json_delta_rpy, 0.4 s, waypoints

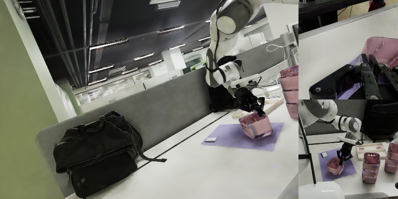R 419 -53 97, -73 36 -58, 41 91 4, 4. Camera -83 600 399, 95 -30 -7, -31 -88 -36

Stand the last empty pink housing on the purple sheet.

{"arm": {"position": {"x": 0.1, "y": -4.5, "z": -8.5}, "rotation": {"roll": 0.6, "pitch": 1.0, "yaw": -1.1}, "grip": 0.00}}
